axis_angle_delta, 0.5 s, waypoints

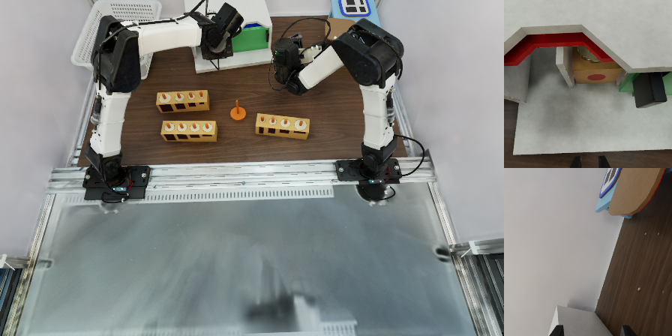R 446 -204 125, 93 -36 -10, -21 -31 -93, 37. L 442 84 97, 66 11 -74, 14 -99 -2, 10. Camera -291 -23 746, 39 -1 -92, -3 -100 0

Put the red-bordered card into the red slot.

right position: 0.9 -5.4 -3.1; rotation: 0.58 -0.56 -0.59 27.1; gripper: 6.8
left position: 0.0 0.0 0.0; gripper: 0.9
